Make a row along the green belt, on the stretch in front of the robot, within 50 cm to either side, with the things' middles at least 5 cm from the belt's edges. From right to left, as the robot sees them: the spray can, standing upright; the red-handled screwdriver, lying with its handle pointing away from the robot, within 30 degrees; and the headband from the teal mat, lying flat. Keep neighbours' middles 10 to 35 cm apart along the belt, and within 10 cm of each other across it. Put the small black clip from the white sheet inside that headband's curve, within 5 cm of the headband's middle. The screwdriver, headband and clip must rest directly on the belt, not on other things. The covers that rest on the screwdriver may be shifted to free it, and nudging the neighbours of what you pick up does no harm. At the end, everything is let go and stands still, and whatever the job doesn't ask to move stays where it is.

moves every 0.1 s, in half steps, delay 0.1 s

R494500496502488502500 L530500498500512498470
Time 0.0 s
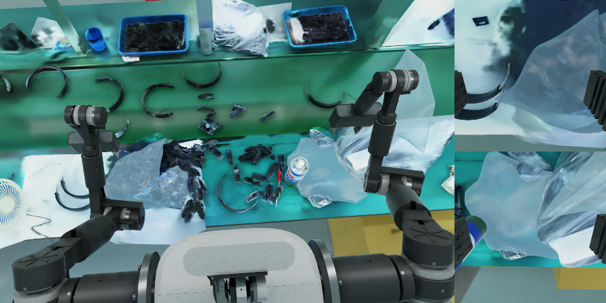C568 R609759374498600497600502508080e629754325 L394777359498600498600502506080e408765301

R486498493504478506500 L566494501504524494470
R481496489505468510500 L600494499505538492485
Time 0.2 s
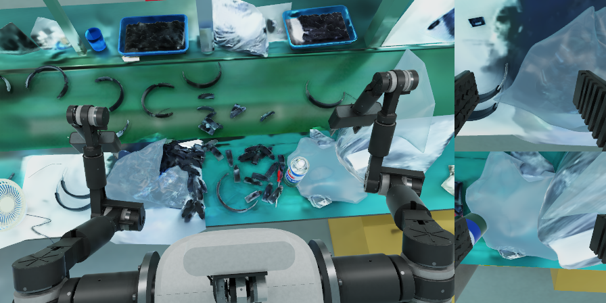C568 R608759374497600498599503515080e629754325 L397777359499600498600501501060e409765301

R475496484507458513500 L621494496505546490500
R473498482507454513500e533500490 L629494497505548488500
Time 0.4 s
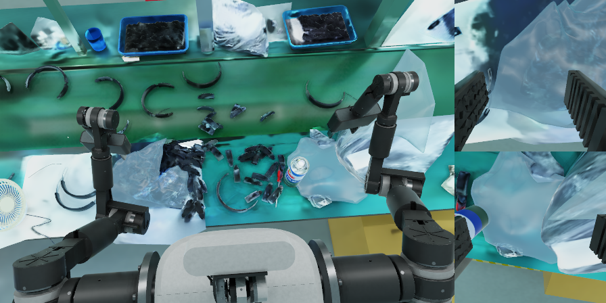C568 R605759372493600499595507529080e630754324 L408777358501600499599499486052e413766300

R473498482507452513500e541498491 L631494495505548488500
R479498481507450511500 L631494495507548490500e530502496
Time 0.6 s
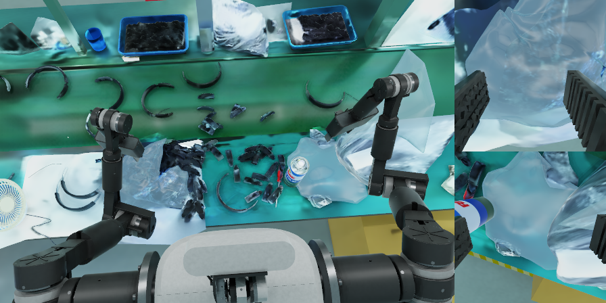C568 R602759371488599500588511547080e633755323 L421777358505600499595495469051e418767299

R475496480507450513500 L631494493507550490500e520500499
R473498482507450513500 L625496487507550490500
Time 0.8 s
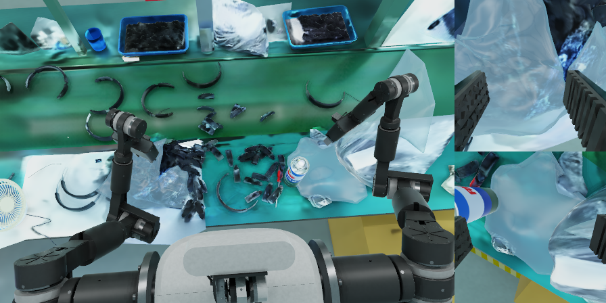C568 R599758368484599500576513563080e635755322 L434777357508600500588493452051e421767299

R475498482507452513500e529496492 L622498482507546490500
R473500482505452512500e533494492 L622504474507544490500
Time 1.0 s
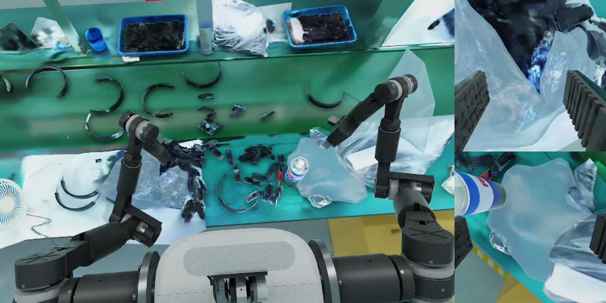C568 R596758367479598499562514577080e637755321 L447778356512599500578491437051e424767298

R477500480505452510500 L623506466507546488500e506504494
R475500480507452513500 L619510456507544488500e492508493
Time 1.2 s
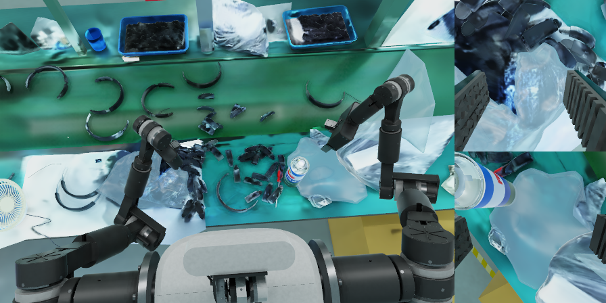C568 R593758364475597497545515588080e640754321 L460779353516599500566490425051e427768297

R473502482507450513500 L608516451509542491500
R473504482507452513500 L604520443509540491500
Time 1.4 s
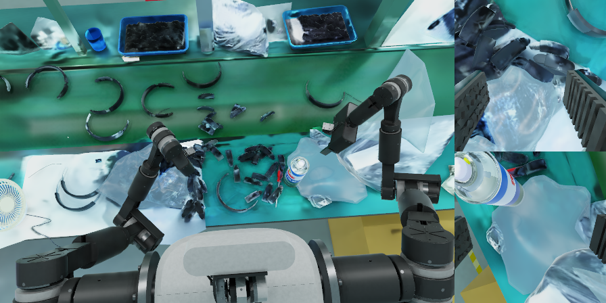C568 R589759362471595493521513597080e642754320 L474782347520598500550490414051e427770295

R471502480507450513500 L603522435509538491500e495514482
R473504480505452512500e514494499 L599524431509534491500e489514483
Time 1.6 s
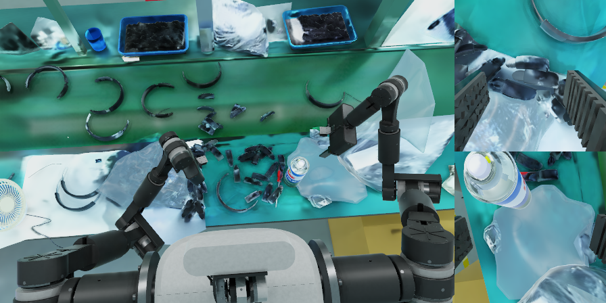C568 R587759360469595491506512599080e642754320 L483784342522597499540490409051e427771293

R473504482505452512500e514492501 L591528428511534491500
R475504482507450513500 L593528424511536489500
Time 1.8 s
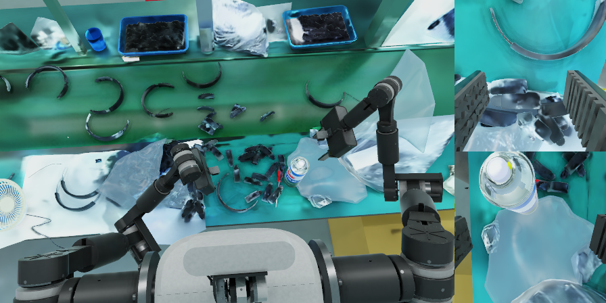C568 R584760357466593485482509598080e644754319 L495789333526596500525493403051e426773290

R473504482507450513500 L593526426509534491500
R473504482507452513500 L593526426509534491500
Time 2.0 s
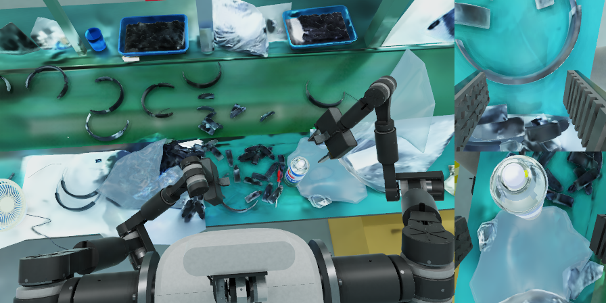C568 R582761356465592482467506594080e644753319 L502791327529596500516495401051e427774287

R471504482507452513500 L593526426509534491500
R483502489504474506500 L557512456504520494500
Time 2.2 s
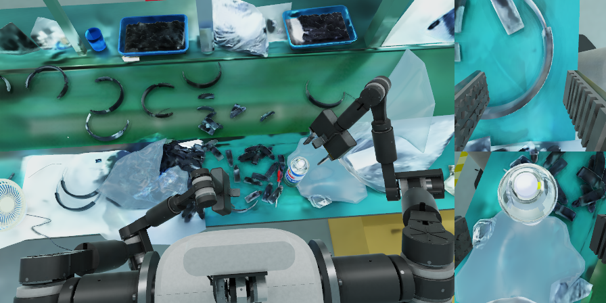C568 R579761354465591478450502586080e644753320 L512795320532595499503498400051e429776284

R494498498 L519496487502506496500e515504485
R498496500 L506490500e511502489
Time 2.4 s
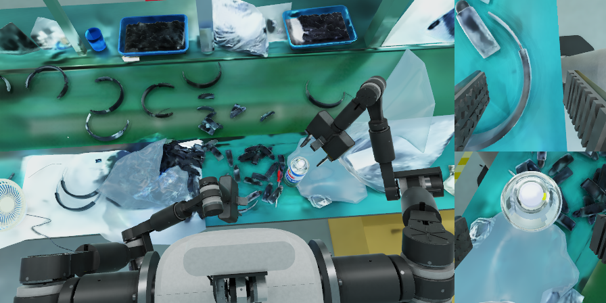C568 R578762353465591476444500583080e644753320 L516797316533594498498499400051e430776282

R498496500 L506490498
R498496500 L504490500
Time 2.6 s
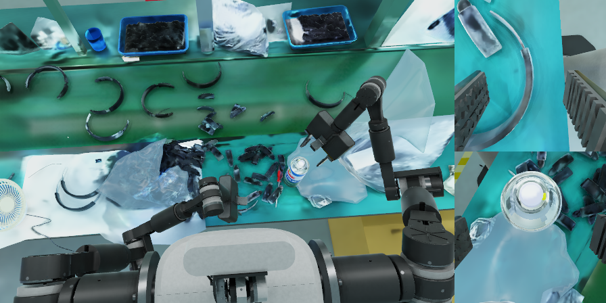C568 R578762353465591476444500583080e644753320 L516797316533594498498499400051e431777282

L504490500
L504494502
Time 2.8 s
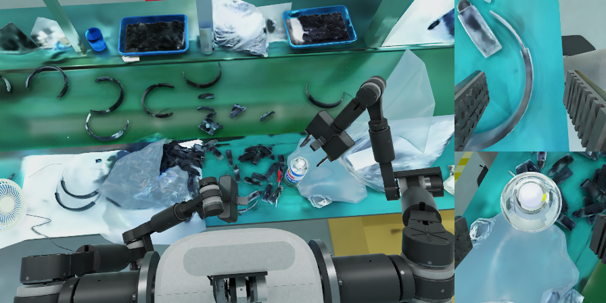C568 R578762353465591476444500583080e643753320 L516797316534594498498499400051e431777281

L502496500
hold
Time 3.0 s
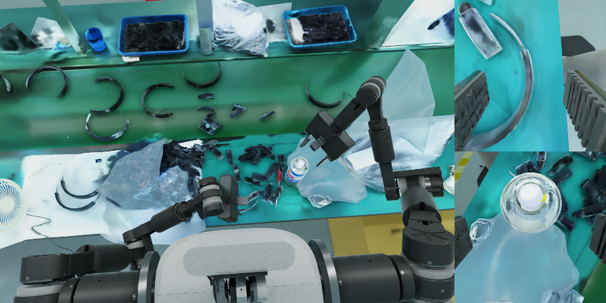C568 R578762353465591476444500583080e643753320 L517796316534594498497499400051e431777281

hold
hold
